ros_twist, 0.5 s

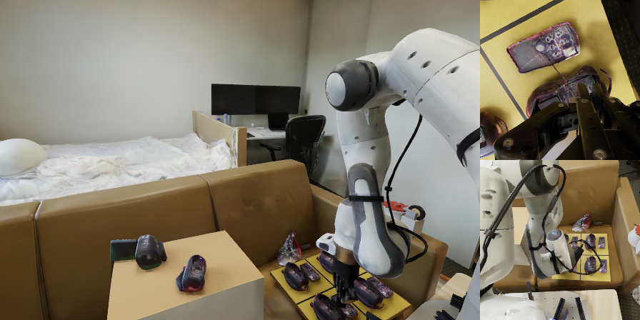R 316 -111 149, -2 0 -100, -84 55 1, 7. Camera 1 467 776, 81 -52 -28, -54 -84 0

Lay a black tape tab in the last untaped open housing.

twist: {linear: {x: 0.000, y: 0.000, z: -0.023}, angular: {x: 0.00, y: 0.00, z: 0.00}}
gripper: {position: 0.000}
